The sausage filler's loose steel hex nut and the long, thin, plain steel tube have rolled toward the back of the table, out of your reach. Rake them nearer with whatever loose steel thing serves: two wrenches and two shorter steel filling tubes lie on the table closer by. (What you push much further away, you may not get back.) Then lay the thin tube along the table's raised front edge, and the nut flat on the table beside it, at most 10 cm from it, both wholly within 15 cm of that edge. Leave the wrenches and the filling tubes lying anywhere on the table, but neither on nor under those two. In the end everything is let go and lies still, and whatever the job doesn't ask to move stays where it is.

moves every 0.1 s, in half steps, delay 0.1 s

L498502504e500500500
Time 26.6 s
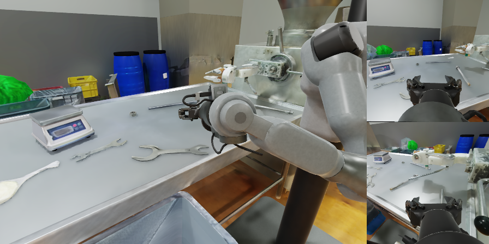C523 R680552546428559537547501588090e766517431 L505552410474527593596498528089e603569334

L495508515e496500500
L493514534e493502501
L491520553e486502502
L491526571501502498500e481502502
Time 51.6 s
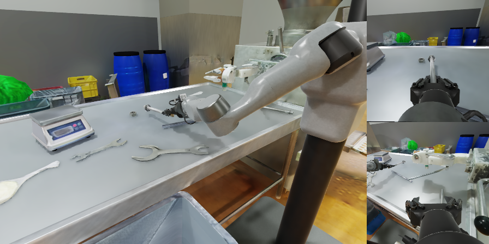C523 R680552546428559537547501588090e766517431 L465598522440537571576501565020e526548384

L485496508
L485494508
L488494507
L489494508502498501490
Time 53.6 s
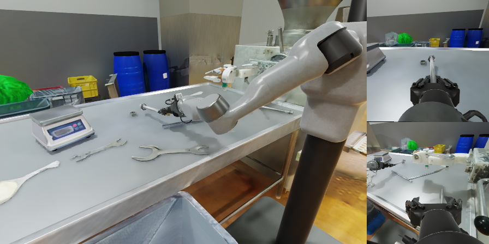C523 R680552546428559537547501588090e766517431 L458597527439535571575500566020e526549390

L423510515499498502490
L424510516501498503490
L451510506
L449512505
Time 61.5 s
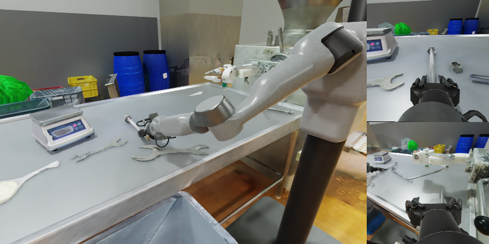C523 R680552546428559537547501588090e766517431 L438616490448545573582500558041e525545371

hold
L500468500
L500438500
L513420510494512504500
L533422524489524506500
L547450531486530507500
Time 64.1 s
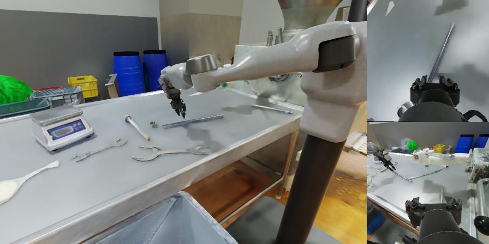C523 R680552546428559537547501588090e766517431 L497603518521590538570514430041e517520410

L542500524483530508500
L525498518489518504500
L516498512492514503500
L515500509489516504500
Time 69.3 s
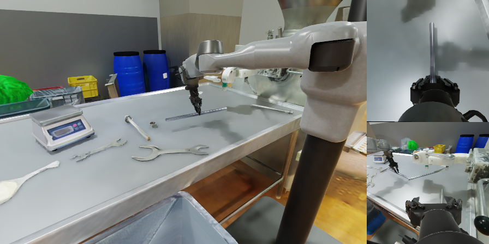C523 R680552546428559537547501588090e766517431 L524603523523597511543500410020e523510431

L547492480e485482475
L547490480501500498490e486480478
L550492468500496500490
L565494460500498500490
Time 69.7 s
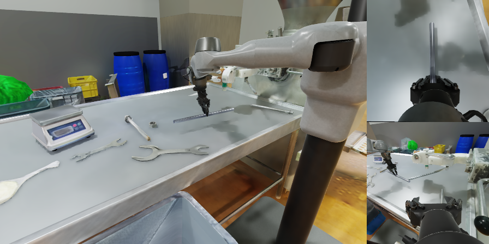C523 R680552546428559537547501588090e766517431 L536603516523597511546500411020e519508424

L544494476
L546492477501500498490
L552492469503494499490
L568492463
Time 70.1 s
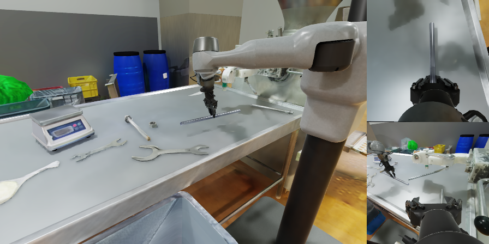C523 R680552546428559537547501588090e766517431 L545603510522597512548500412020e517508418

L549494476501500498490
L546494477501498498490
L551492471e494486484
L569494461501498498490e493478486
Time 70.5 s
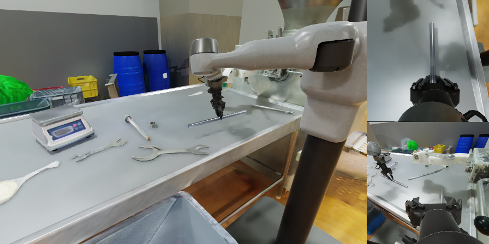C523 R680552546428559537547501588090e766517431 L554603505522597513550500414020e516508414

L542494476
L539494474500498500490
L549494470502494501490
L560496457498498504490e513398528
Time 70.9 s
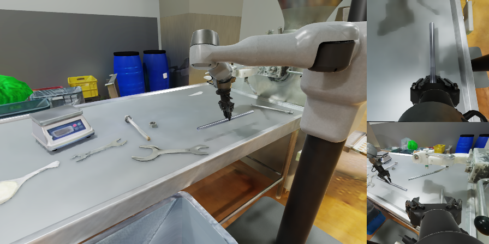C523 R680552546428559537547501588090e766517431 L564602500523596515553500415020e515501414

L537496469e514430522
L535496472499500502490
L547498469
L569498457500498500490
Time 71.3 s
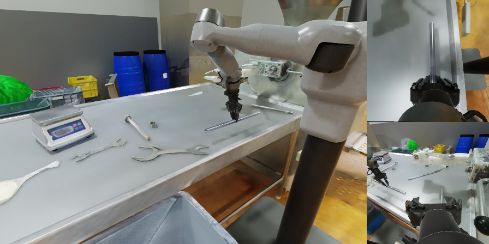C523 R680552546428559537547501588090e766517431 L575602492522596514556500417020e517487418

L541496473e519450522
L528516478
L525534483502498501490
L535538477e513502528
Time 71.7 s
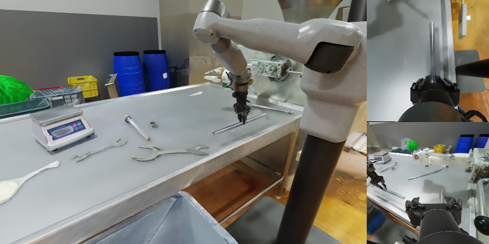C523 R680552546428559537547501588090e766517431 L582606488521597516557501418020e520482423

L525522485e521478532
L506518496
L498520499
L500522500e518484528
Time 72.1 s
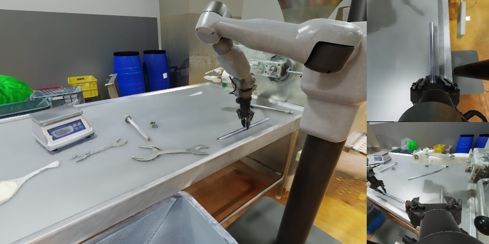C523 R680552546428559537547501588090e766517431 L585610486521596515557500418020e522482427

L501518503e526472534
L496512505
L496508505
L500508504e520478523
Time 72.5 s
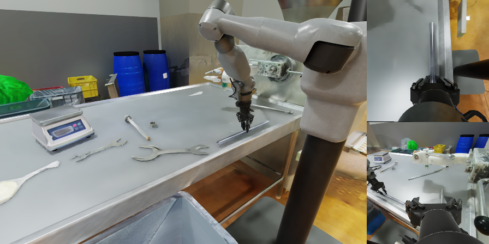C523 R680552546428559537547501588090e766517431 L585614485521597515557500418020e525480431

L501508503e525474527
L494506504
L494506504
L500504504
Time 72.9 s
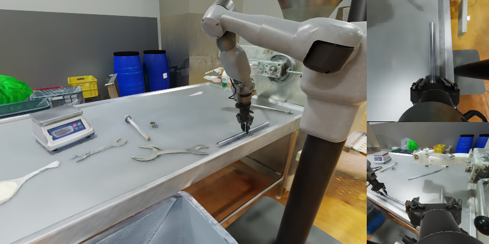C523 R680552546428559537547501588090e766517431 L585616485521597515557500418020e528477435

L501502503500500500519e512488512
L500498504500500500519e512486512
L497498501499500502515
hold
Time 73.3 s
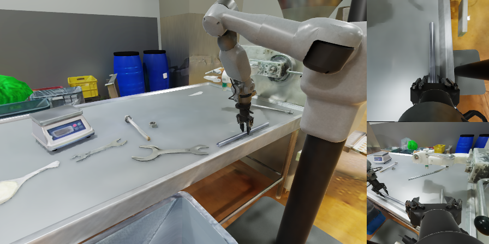C523 R680552546428559537547501588090e766517431 L585617485521597515557500418037e529477436

hold
hold
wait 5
L500470500
L500438500
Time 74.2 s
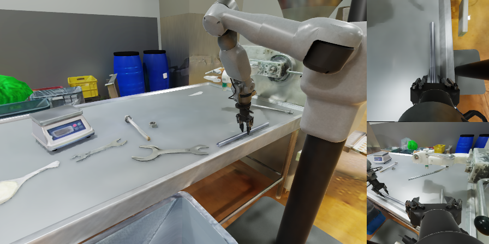C523 R680552546428559537547501588090e766517431 L585616486521597515557500418037e529475435

L472426507504488500500
L447434510506476501500
L429464511506468501505e493458453
L430490509506468501505e496472470
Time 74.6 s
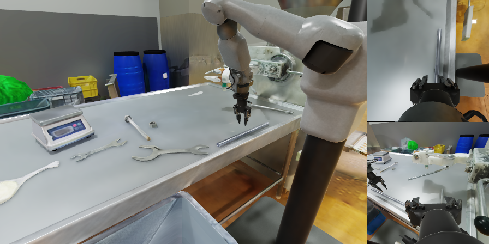C523 R680552546428559537547501588090e766517431 L577602489519596522569503427039e527467426

L440504501504478502500
L442502506504476500500
L432502513504470500500e491494476
L441502508504474500500e500490487
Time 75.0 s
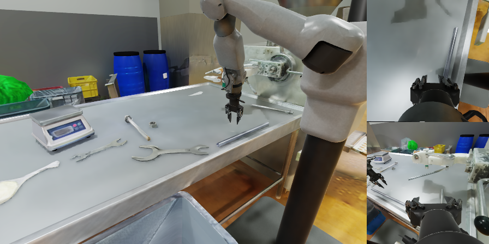C523 R680552546428559537547501588090e766517431 L566602490515595527580505440042e526464421

L439502509505476503506
L430502509505470503506
L439502507504474500500
L444502507504476500500
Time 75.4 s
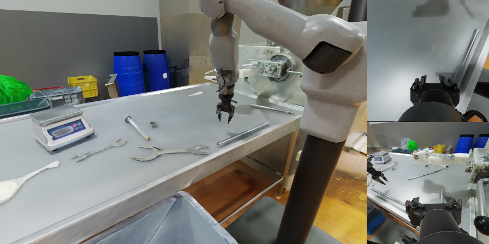C523 R680552546428559537547501588090e766517431 L553602492508594534590508458047e524464417

L434504509504470500500e491504482
L442504506504476500500e496502489
L439502507504476502506
L430502509506470501506
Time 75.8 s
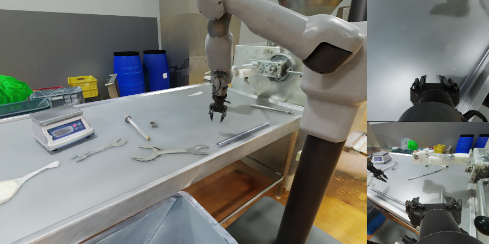C523 R680552546428559537547501588090e766517431 L542602495501593538597509475049e522465414

L439502507504476500500
L442504506504474500500
L431504510506470501500
L444504507504476500500
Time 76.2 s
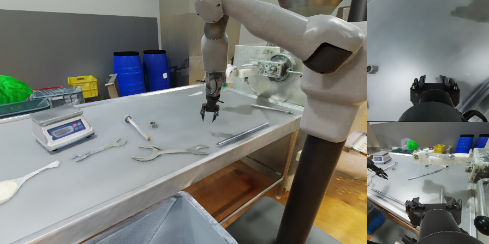C523 R680552546428559537547501588090e766517431 L529602497493591541599510496053e520468411

L443502509504476500505
L434500513506470501505
L441502508504474502500
L443502509504476500500
